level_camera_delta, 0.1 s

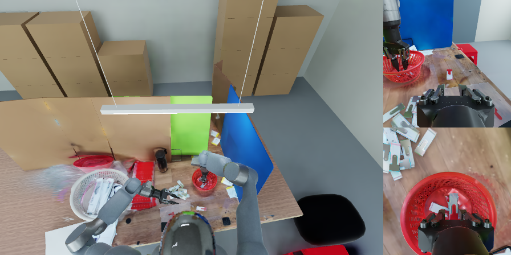R 92 1275 660, 2 100 2, 27 -3 96, 31. L -87 1205 487, 87 47 -11, -12 0 -99, 32. Camera 1296, 0 73 68, 100 0 0

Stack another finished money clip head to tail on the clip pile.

R500501500500500500469 L500500500500500500501
